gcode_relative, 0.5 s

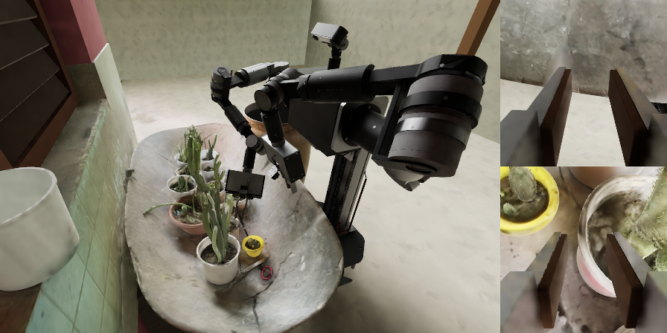R 442 183 116, 39 59 -71, 88 -45 11, 21. L 315 313 320, -31 5 -95, 3 -100 -6, 20. Camera 630 815 791, -28 -78 -56, -94 34 0

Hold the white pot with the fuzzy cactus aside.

T1 G91 G1 X14.2 Y21.8 Z-26.4 A0.0 B0.0 C0.0 S19.8
